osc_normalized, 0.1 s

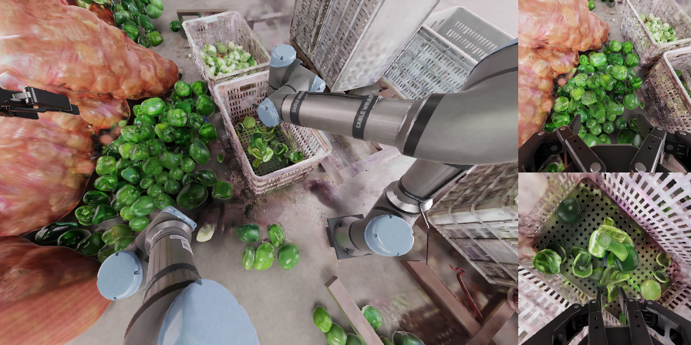R 545 -122 225, 1 1 -100, 51 86 1, 30. L 374 444 543, 49 -1 -87, 2 -100 2, 88. Camera 47 22 861, 36 -7 -93, -13 -99 3

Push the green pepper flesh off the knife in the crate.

[0.001, 0.000, 0.003, 0.000, 0.000, 0.000, 0.32, 0.000, 0.000, 0.000, 0.000, 0.000, 0.000, -1.00]
